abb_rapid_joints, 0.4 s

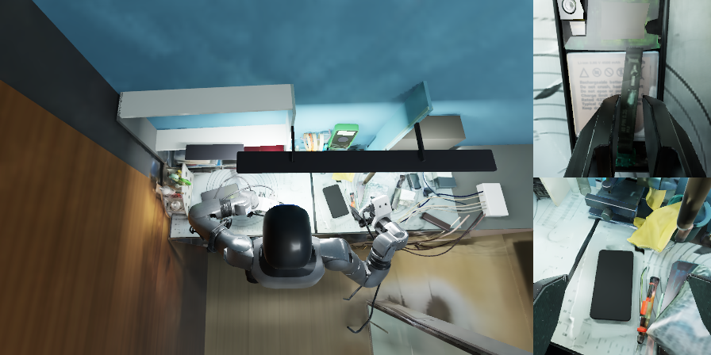R joints 14 -37 -69 -47 15 77 82, 163 -278 190, 74 32 -59, 35 -93 -6, 82. L joints -63 62 -76 -37 -17 57 -44, 180 82 24, -7 -24 -97, -97 24 1, 15. Camera -12 49 1082, 30 0 -96, -2 -100 -1
T_ROB_R: MoveAbsJ [13.9,-36.7,-69.3,-47.4,15.1,76.6,82.0], vmax, fine, tool0;
T_ROB_R: g_MoveTo 81.8;
T_ROB_L: MoveAbsJ [-63.2,62.1,-75.6,-37.1,-17.2,57.3,-43.5], vmax, fine, tool0;
T_ROB_L: g_MoveTo 15.1;

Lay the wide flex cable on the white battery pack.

T_ROB_L: MoveAbsJ [-62.6,63.8,-70.8,-42.4,-21.9,65.1,-42.1], vmax, fine, tool0;
T_ROB_L: g_MoveTo 17.0;
